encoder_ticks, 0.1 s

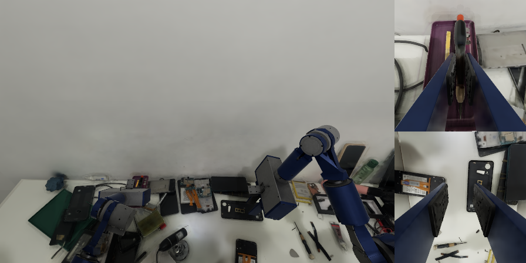R joints -63 78 72 -110 39 122 -50, 420 -184 155, 2 25 -97, 100 -6 0, 30. L joints -79 -109 116 -107 34 67 -18, 548 247 42, 64 -2 -77, -2 -100 1, 10. Torso joints 600. Base. Camera 116 1 748, 75 0 -66, 0 -100 0
1326,2936,2868,795,2491,3432,1475,30,1145,807,3371,829,2436,2805,1839,10,600,0,0,2048

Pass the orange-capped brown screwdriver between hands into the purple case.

1326,2936,2868,795,2491,3432,1475,29,1146,809,3367,842,2436,2788,1834,0,600,0,0,2048
